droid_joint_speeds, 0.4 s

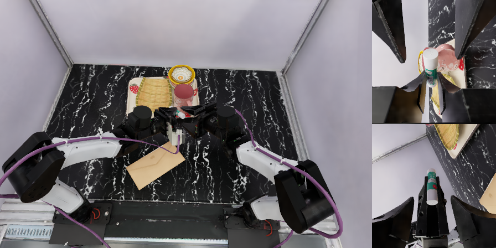R joints 26 78 35 22 -16 99, 322 -54 181, 68 65 -34, -41 -4 -91, 66. L joints -44 90 45 28 9 71, 346 -12 169, 58 -76 -29, -45 0 -89, 18. Camera -128 -50 870, 52 -1 -86, 3 -100 2

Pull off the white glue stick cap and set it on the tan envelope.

[0.00, 0.01, 0.00, 0.02, 0.00, 0.00, 0.24, 0.00, 0.00, 0.01, -0.02, 0.00, 0.01, 1.00]
